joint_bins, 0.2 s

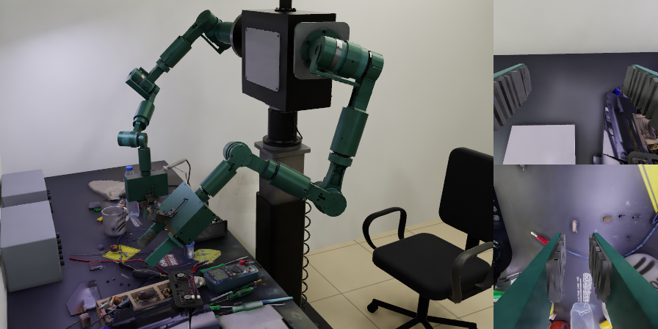R joints -49 68 15 -61 51 64 -35, 403 -257 84, 0 0 -100, 100 4 0, 20. L joints 72 83 -88 -103 6 73 -16, 566 452 343, 76 -1 -65, -2 -100 -1, 80. Torso joints 161. Base. Camera 774 1423 900, -39 -85 -34, -91 42 0

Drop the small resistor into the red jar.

125 136 128 150 128 116 119 61 128 128 128 128 128 128 128 255 128 128 128 128
